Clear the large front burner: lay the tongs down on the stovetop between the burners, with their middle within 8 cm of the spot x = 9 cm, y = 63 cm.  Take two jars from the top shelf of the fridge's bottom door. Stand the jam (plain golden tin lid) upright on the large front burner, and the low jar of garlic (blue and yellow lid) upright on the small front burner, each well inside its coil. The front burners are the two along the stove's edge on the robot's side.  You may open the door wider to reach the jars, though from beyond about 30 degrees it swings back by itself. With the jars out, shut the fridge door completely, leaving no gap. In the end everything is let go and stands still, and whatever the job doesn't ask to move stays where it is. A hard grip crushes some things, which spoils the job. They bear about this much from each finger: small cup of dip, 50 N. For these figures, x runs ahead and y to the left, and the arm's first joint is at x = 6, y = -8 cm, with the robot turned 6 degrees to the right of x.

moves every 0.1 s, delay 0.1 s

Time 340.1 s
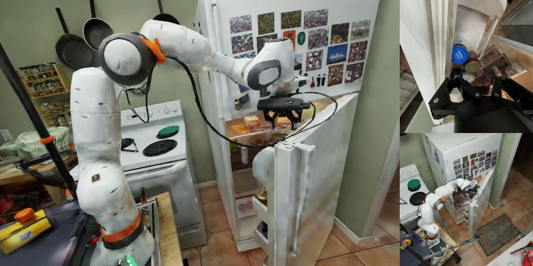C522 R579573406518596519423502564070e454490360

R505506514501496502500
R506504512501496501500
R506502508
R505498504
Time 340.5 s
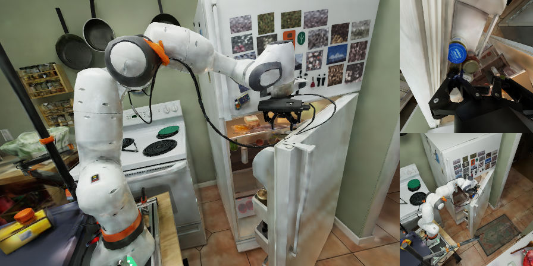C522 R580576409516597520421500562070e455491361

R502497501
R500496500
R498497500
R498499500
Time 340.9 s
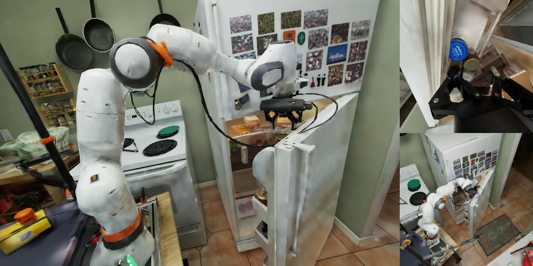C522 R581575410516597521421500561070e457492362

R497500499
R497500499
R497500499
R497500499
R497500499
R497500499
R497500499
R500508500500504500500
R502515501500508500500
R503517502500509500500
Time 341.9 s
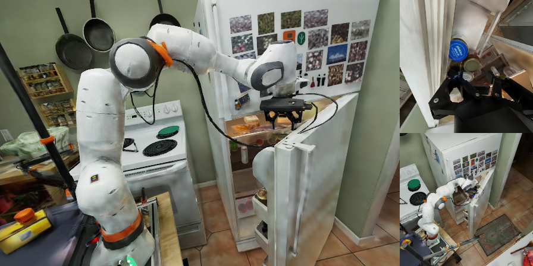C522 R580576409515597520422499562070e457492362

R506519503500509499500
R508518504499507499500
R509517504499507498500
R509516504499505498500
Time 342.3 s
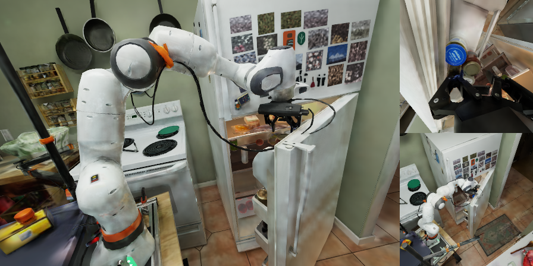C522 R580581409515597520426498567070e457493363

R509515503499504498500
R508514503499503498500
R508512503500503498500
R508510503500503498500
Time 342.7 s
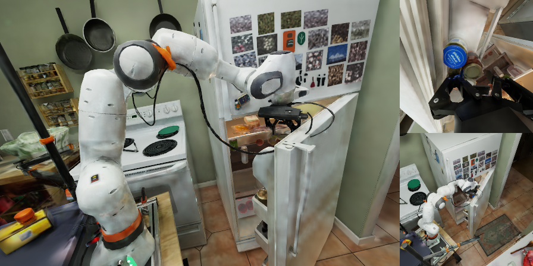C522 R581583409516597519426499567070e458493363

R507509503500503498500
R507507503500503498500
R507506503500503498500
R507505503500502498500
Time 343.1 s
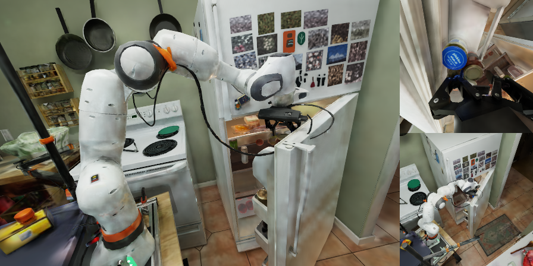C522 R581585409516597519426499568070e458494363

R507504503
R507504503
R506504503
R505503503
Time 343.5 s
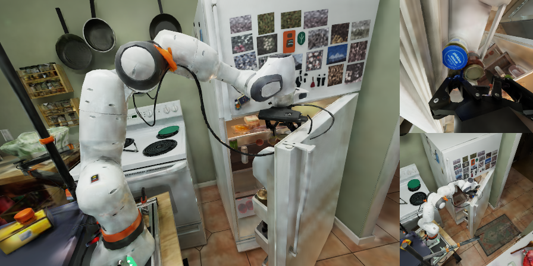C522 R582585409517597519427499568070e458494364

R503502502
R502500501
R502498500
R501498500
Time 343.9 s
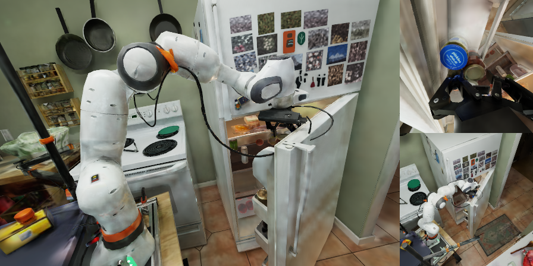C522 R582586410518597519428500569070e459494364

R501498500
R501498499
R501498499
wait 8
R499501500499500501460
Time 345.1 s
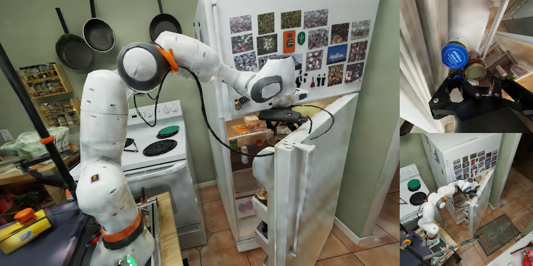C522 R583586410518596519428500569070e459494364

R499500500499500501460
R500500500500500500460
R500500500500500500460
R500500500500500500460
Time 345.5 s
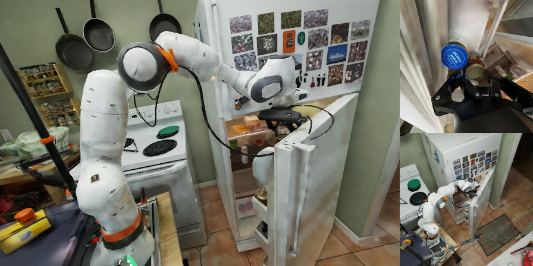C522 R582586410518597519428500569058e459494364

R500500500500500500460
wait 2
R500491500
R500482500
R500473501
R501465501
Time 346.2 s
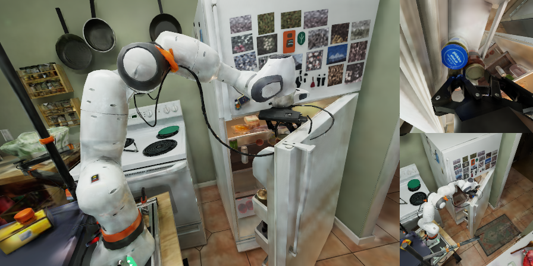C522 R582585410517597519428499569058e459494364

R501458502
R500454501
R498446501
R496440501
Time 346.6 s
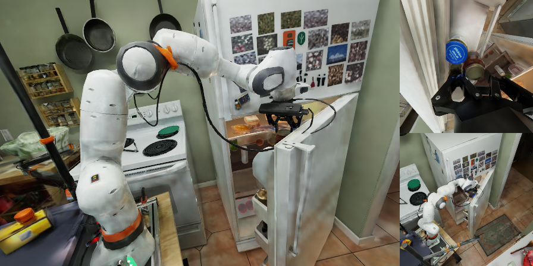C522 R582577410516597518427499569058e458494363

R494435500
R491433498
R485437493
R479441488
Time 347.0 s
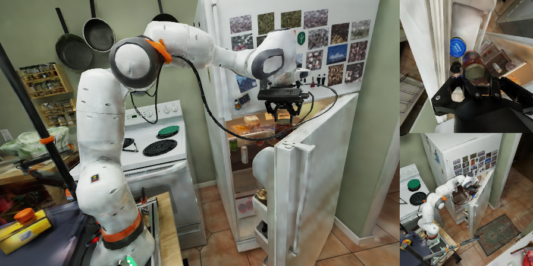C522 R581563410516597518427499569058e455491361

R470452481
R462461476
R456468472
R450475470
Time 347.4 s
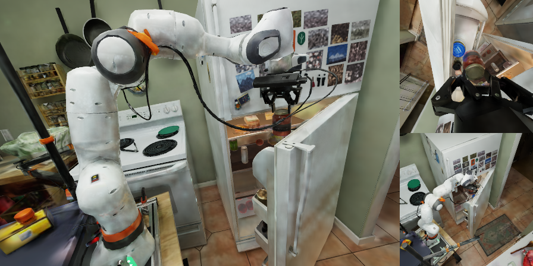C522 R575553405516597517428500569058e449487357

R447478470
R445480470
R445482471502500498490
R445484471502500497490
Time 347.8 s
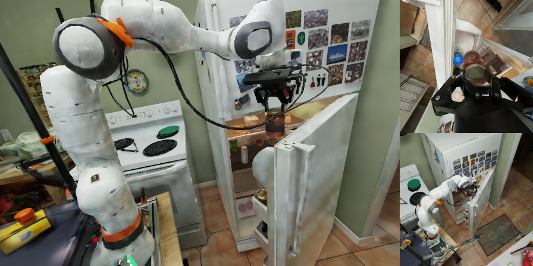C522 R563549396515597517428499569058e438482349

R445486471502500497490
R446488471503500496490
R447489471503499496490
R448490472503499496490
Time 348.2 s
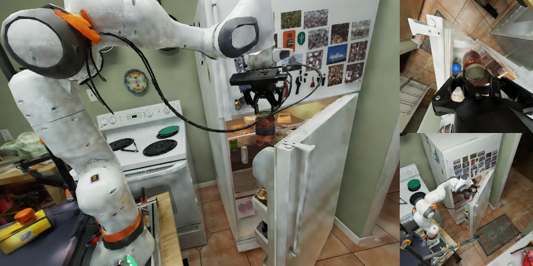C522 R550548387514598517428498570058e425479341

R447491475502499495490
R446492478502499495490
R444493485502498495490
R442493491502498495490
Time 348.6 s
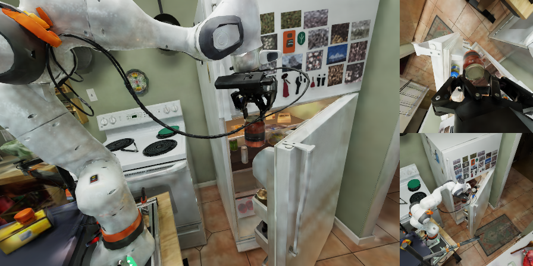C522 R537548380513598517428498569058e413479333

R441495500502497495490
R441496506502497495490
R444497514501496495490
R447498520501496495490
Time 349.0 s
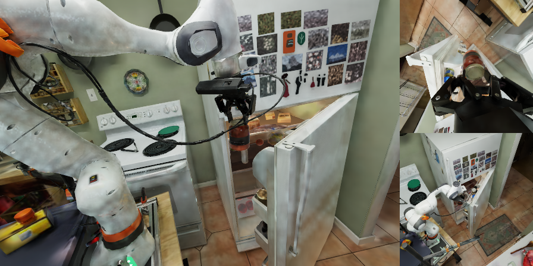C522 R522549381513597519426497567058e401481327

R451499524501495495490
R454499528501495495490
R457500532502495495490
R459499535502495495490
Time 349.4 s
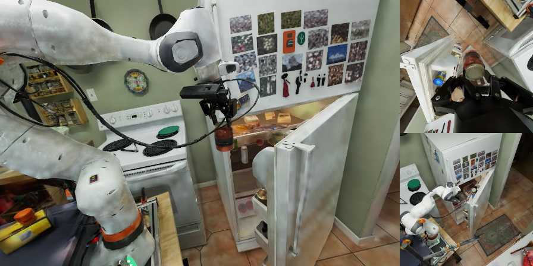C522 R509551388512598518422498563058e393484323

R461499537503496496490
R462499538504496496490
R463499538504496496490
R464499538504495495490
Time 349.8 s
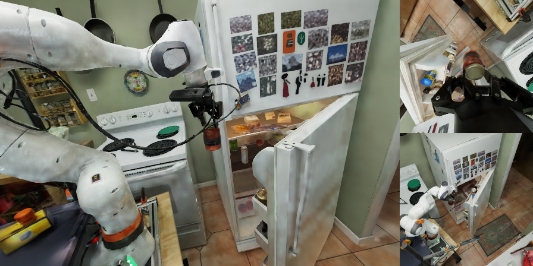C522 R497554400511598517419499558058e390485321

R464499539504495495490
R464499539505496495490
R464500539505496495490
R465500538505496496490
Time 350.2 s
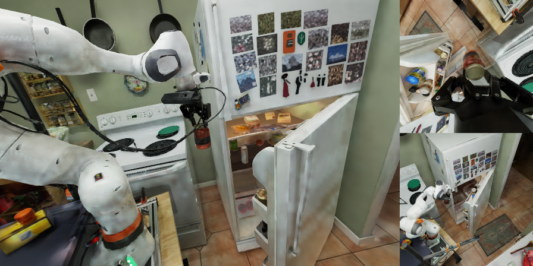C522 R487556409510598518416499555058e388486320

R465500537504496496490
R465500537504496496490
R466499538505496496490
R466500538505496496490
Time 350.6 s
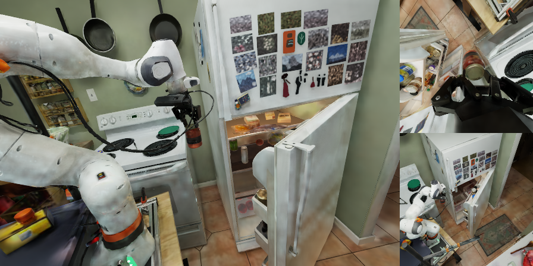C522 R477558419510598518414499550058e388486319

R467500538505496496490
R467501539504496497490
R467501539504496497490
R468502540504496497490
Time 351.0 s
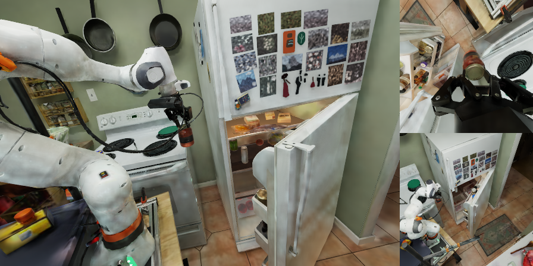C522 R466560429510598519411500546058e389486319

R468501541504495498490
R469501542504495498490
R469500543504496498490
R469498545505496498490
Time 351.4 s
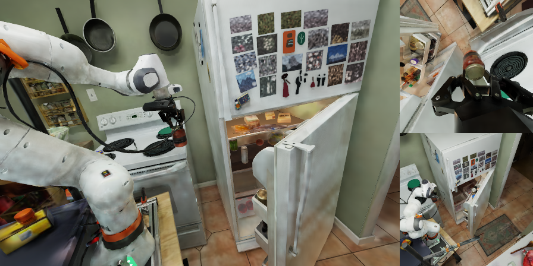C522 R455564438509598520409500542058e391485321

R468497545505496499490
R468497545504495499490
R468497545504495499490
R468497546504496499490
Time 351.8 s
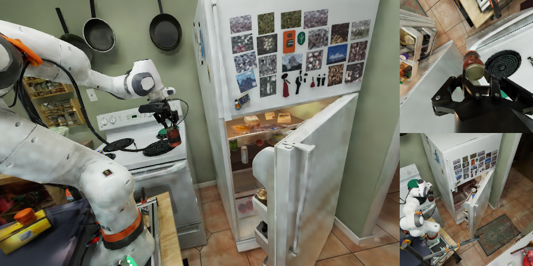C522 R445566449509597520407501537058e393483326

R467498547504496499490
R466498547504496500490
R466498546504495500490
R467498546504495500490
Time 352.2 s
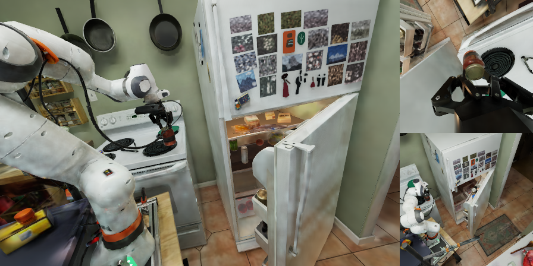C522 R435569459508597521406500533058e396481332

R468498546504495499490
R468498546504495499490
R468498546503495498490
R469498547503495498490
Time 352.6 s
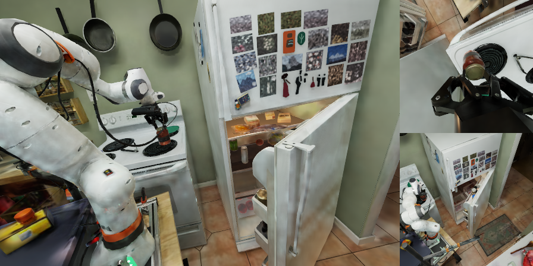C522 R424571469506597522404500528058e400480340

R469498547503496499490
R470498547504496499490
R470499548504496499490
R471499546504495499490
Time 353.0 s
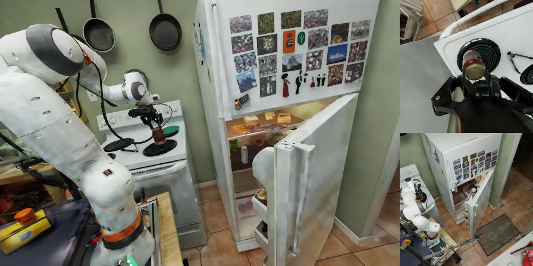C522 R414574480506597522403500523058e405479349

R479497537504496500490
R484501532504497500490
R489504527504498500490
R493503521504499499490
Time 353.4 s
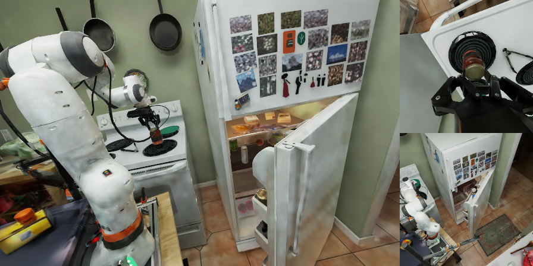C522 R408577487505597522402500520058e411480357

R494505517504499500490
R496504514504499499490
R497503512504499499490
R498501511504499499490
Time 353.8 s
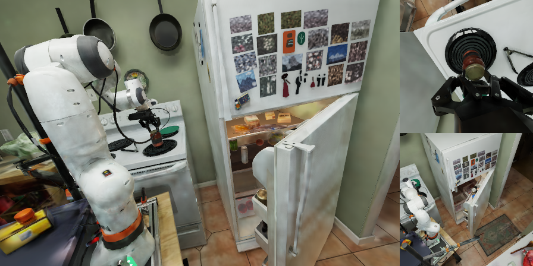C522 R406582489504598522402500520058e414481361

R498500510504499499490
R499499509504500499490
R499499508504500498490
R499499507505500498490
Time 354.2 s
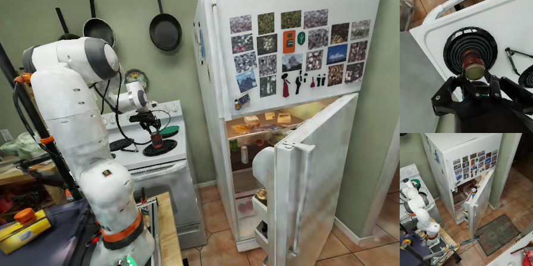C522 R406585490504598521402499520058e416481363

R499497507505499498490
R499497505504499499490
R499497504504499499490
R500497503504499499490
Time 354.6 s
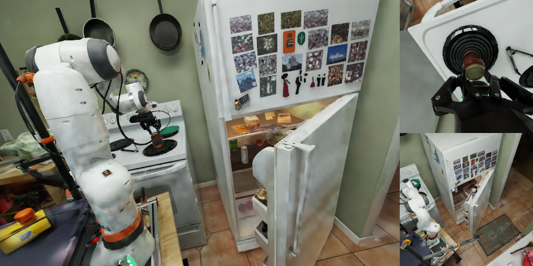C522 R406585491504597522402499520058e416482364

R500497503503499499490
R500497503503499499490
R500497502503500499490
R500497501
R501497500
